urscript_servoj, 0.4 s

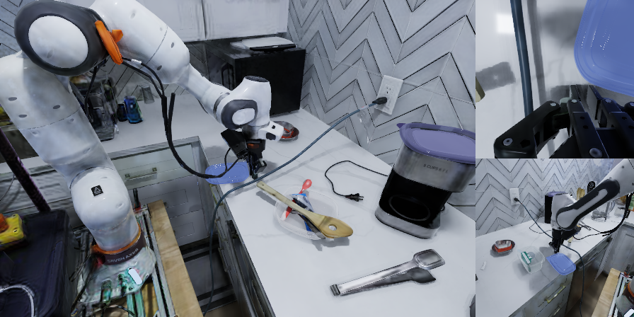R joints 10 -7 -6 -141 1 135 6, 462 37 14, -2 2 -100, 6 100 1, 17. Camera 125 -547 544, 35 75 -56, 89 -45 -4
servoj([0.1812, -0.1209, -0.1106, -2.4631, 0.0132, 2.3610, 0.1122])
rq_move(206)

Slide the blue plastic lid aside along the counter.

servoj([0.1726, -0.1899, -0.1211, -2.5398, -0.0209, 2.3885, 0.0472])
rq_move(205)
